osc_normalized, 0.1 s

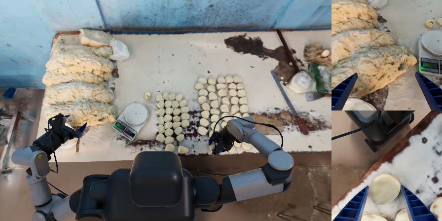R 223 -356 15, -26 22 -94, 64 77 0, 59. L 338 409 186, 74 -31 -60, -39 -92 -1, 102. Camera 67 -46 1144, 33 -2 -95, -1 -100 2

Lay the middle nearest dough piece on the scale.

[-0.001, 0.000, 0.049, 0.000, 0.000, 0.000, -0.16, 0.000, 0.000, 0.000, 0.000, 0.000, 0.000, -1.00]
